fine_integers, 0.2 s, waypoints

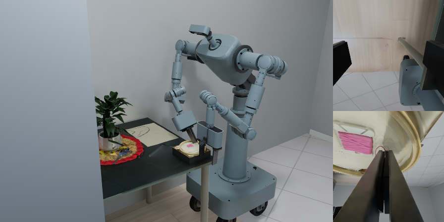R 331 149 86, -14 57 -81, -97 -22 1, 0. L 450 403 123, -1 -2 -100, 0 -100 2, 88. Camera 1384 1421 873, -52 -78 -34, -83 56 0
33107,14900,8594,-20944,16714,6809,21,44958,40309,12318,31183,38,-170,8782

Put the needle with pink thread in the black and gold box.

33085,14938,8562,-20936,16719,6826,1600,45168,40518,12417,31183,38,-170,8679
